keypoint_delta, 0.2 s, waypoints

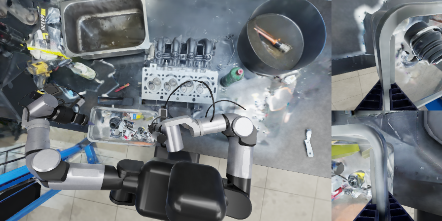R -103 885 -69, -33 94 7, 94 33 -9, 13. L -473 881 -47, 34 91 -25, 93 -36 -8, 11. Camera 1006, -6 100 3, 100 6 0

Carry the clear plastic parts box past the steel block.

R499523498510503499485495501 L499523496489504497510495495
